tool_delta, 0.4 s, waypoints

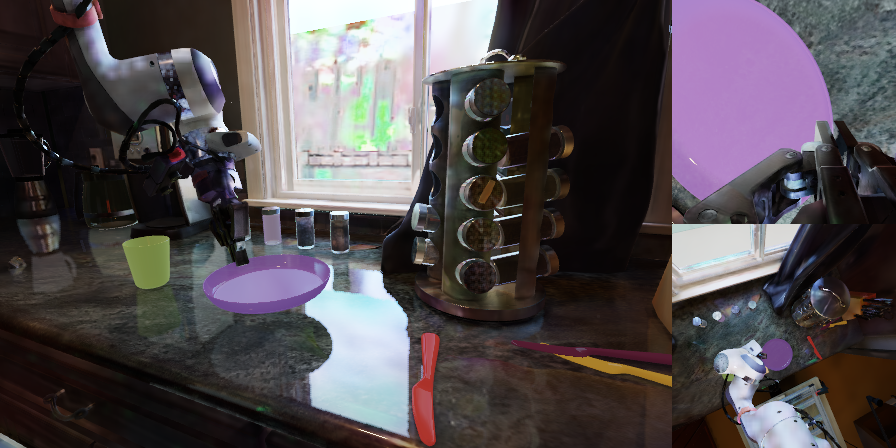R -167 188 566, 29 91 -31, -58 42 70, 3. Camera 252, -1 23 97, 100 3 0

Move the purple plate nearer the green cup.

R508550482501505503497
